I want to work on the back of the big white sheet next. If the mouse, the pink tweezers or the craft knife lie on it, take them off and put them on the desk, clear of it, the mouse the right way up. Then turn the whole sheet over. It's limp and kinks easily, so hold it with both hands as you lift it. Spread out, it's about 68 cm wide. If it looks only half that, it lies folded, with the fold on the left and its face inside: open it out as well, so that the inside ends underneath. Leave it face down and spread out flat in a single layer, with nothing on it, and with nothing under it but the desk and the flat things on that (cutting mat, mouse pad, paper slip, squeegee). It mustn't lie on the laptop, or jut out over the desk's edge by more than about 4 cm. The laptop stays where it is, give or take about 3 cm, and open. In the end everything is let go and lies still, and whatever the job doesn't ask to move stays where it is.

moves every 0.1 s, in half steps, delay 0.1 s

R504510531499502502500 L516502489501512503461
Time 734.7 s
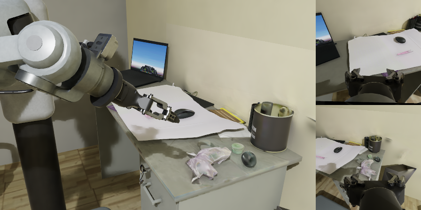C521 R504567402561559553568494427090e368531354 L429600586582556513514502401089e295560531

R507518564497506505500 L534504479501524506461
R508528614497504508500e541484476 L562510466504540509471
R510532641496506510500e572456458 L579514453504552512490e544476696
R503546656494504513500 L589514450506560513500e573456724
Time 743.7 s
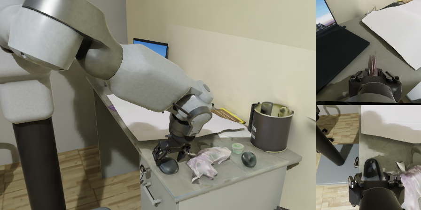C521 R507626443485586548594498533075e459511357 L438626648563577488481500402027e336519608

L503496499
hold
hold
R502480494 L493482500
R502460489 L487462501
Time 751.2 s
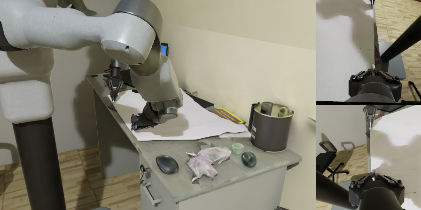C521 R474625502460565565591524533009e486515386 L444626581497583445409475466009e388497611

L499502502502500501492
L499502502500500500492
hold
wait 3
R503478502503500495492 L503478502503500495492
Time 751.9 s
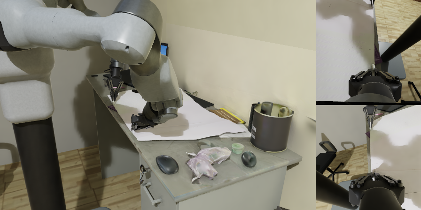C521 R474625502460565565591524533009e485515385 L444626581497583445409474466009e387497611

R508456503504500490491 L507456504506500490492
R517416506506500483492 L518414505508500479492
R523388508511502476492 L526386507508500472492
R531370510513502473492 L534368510510498469492
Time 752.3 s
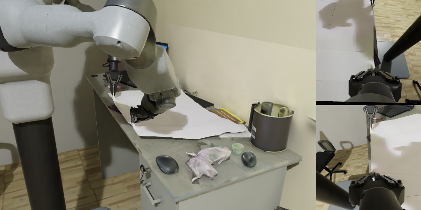C521 R474614503464566566593516534009e482511380 L446615582504586449407484466009e377493612

R536366511511502471491 L532366509510498469492e368504495
R547366516511502471491 L541366510510500469492e388520493
R554366520513502473491 L551368513510500469492
R559368523513502473492 L558364518510502469492
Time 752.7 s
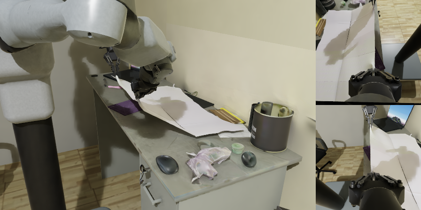C521 R481590505476567571594497534009e474504370 L452589585523586455407505464009e354492611

R559366523512500474492 L555368518510500469492
R554364523510500473492 L551368516512500470492
R554364523510500473492e489488491 L547366516511500471492
R542360520511500476492e488488493 L539362513510500473492
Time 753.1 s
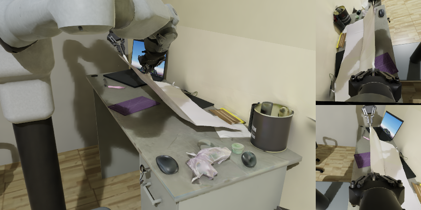C521 R491565509487565575592479533009e470500367 L462564588540583461410526465009e345495609

R537358516512500477492 L532360513509500475492
R531356515511500479492 L527358510509500475492
R529356514509500478492 L524358511511498476492e489494495
R517356511509498478492 L511358505512498474492e484504495
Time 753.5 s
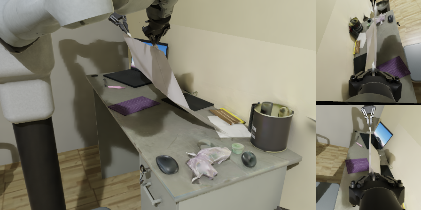C521 R498539512496562579588465532009e468496367 L467538591553578466416542466009e341495608

R507356507509498478492 L502358501511498471492
R465392492510496480492 L452394482510496473492
R425426476508494484492 L408430463511496476492
R403464462506492487492 L388462445511498476492
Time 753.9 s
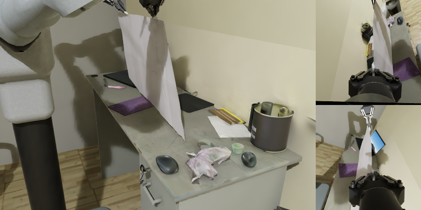C521 R494516512502557582582452532009e465493365 L462516590566571474425557466009e337504608

R403476462507494485492 L387472443512496474492
R407498464506494490492 L381498448511494476492e409602438
R412510468506494490492 L370512455512490477492e384600414
R432516473504496493492 L369518460513490480492e375590402
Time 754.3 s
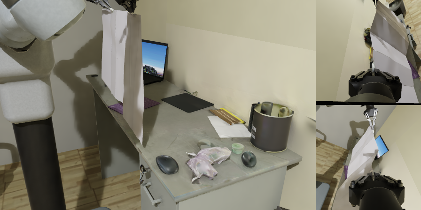C521 R476514505502555584577445534009e457500357 L447512582574562476433567468009e332530604

R443514478504496493492 L378520465515488484492e379576395
R460508484503498495492 L412518475514490490492e409546416
R471504489 L454512483510496495492
R486498496 L485504490
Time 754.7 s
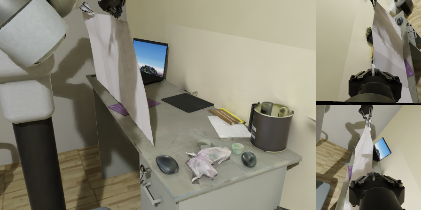C521 R466517501503553585574442534009e452508353 L429515577581556484442575468009e315543590

R494496498 L494500494e493498493
R498496499 L500498496e496492500
L500498496
L499498497
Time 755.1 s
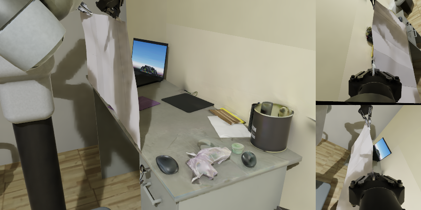C521 R465517501503553585574442534009e451509352 L427516576582556485443576469009e313544587

R499496502 L499498497
L499498497
hold
hold
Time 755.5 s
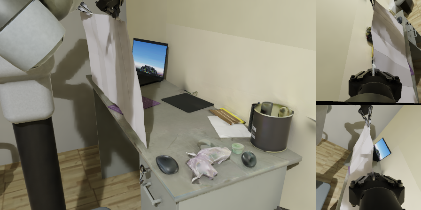C521 R465517501503553585574442534009e451509352 L427516576582556485443576469009e313544587

hold
hold
hold
hold
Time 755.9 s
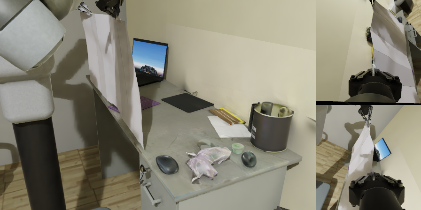C521 R465516501503553585574441534009e451509352 L427516576582556485443576470009e313544587

hold
hold
hold
hold
hold
